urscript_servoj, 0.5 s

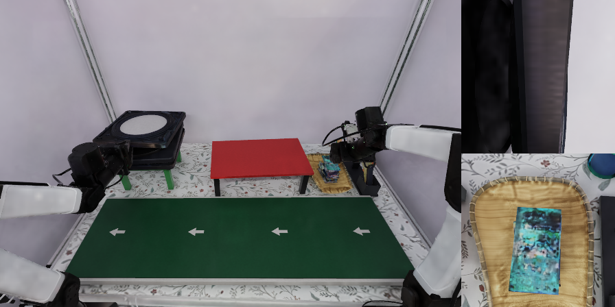R joints 3 99 73 -25 0 0, 459 -374 149, 63 3 -78, 5 -100 0, 80. L joints -7 78 31 43 -3 -90, 415 353 235, 100 -8 -6, 6 0 100, 21. Camera -200 -4 667, 80 3 -60, 2 -100 -2
servoj([0.0476, 1.7329, 1.2681, -0.4327, -0.0007, 0.0007]) # right
rq_move(24) # right
servoj([-0.1194, 1.3667, 0.5413, 0.7579, -0.0512, -1.5775]) # left
rq_move(195) # left

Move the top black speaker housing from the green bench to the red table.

rq_move(26) # right
servoj([-0.3197, 1.3121, 0.6232, 0.7869, -0.2742, -1.5595]) # left
rq_move(255) # left
